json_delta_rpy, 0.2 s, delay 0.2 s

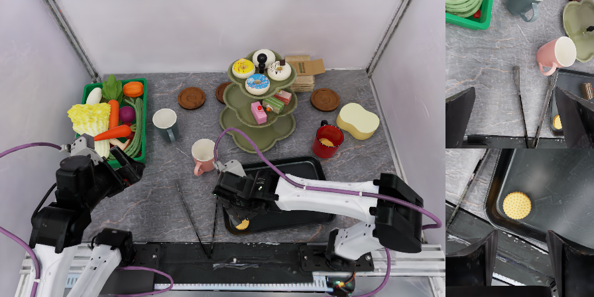R 115 -45 102, 34 21 -92, 55 -83 1, 57. L 176 267 230, 83 -8 -55, 22 -87 45, 92. Camera -167 -26 940, 50 5 -86, 2 -100 -5

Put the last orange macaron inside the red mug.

{"right": {"position": {"x": -0.9, "y": 0.5, "z": -6.4}, "rotation": {"roll": -0.1, "pitch": -0.1, "yaw": 0.0}}}
